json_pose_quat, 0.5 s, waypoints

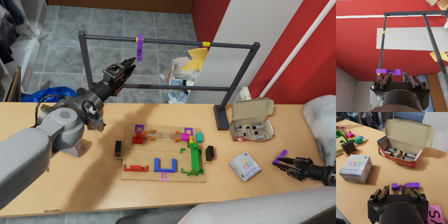R 291 -375 25, 60 37 -71, 53 -85 0, 32. L 550 173 317, 73 -68 0, 0 0 -100, 33. Camera 15 232 873, 53 -20 -83, -16 -98 14
{"right": {"position": [0.291, -0.375, 0.025], "rotation": [0.105, -0.889, -0.252, -0.367], "gripper": 0.032}, "left": {"position": [0.550, 0.173, 0.317], "rotation": [0.283, -0.283, 0.648, -0.649], "gripper": 0.033}}

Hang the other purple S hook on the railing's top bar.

{"right": {"position": [0.295, -0.374, 0.022], "rotation": [0.105, -0.889, -0.254, -0.367], "gripper": 0.005}, "left": {"gripper": 0.034}}
